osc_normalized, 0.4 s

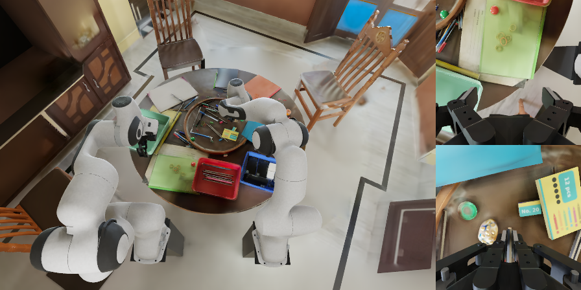R 678 -114 74, 1 -1 -100, -79 61 -2, 6. L 330 308 309, -1 -3 -100, -100 -2 1, 85. Camera -191 -30 1257, 50 1 -87, 2 -100 1

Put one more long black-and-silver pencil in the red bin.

[0.002, -0.002, 0.004, 0.004, 0.000, 0.000, 1.00, 0.000, 0.000, 0.000, 0.000, 0.000, 0.000, -1.00]
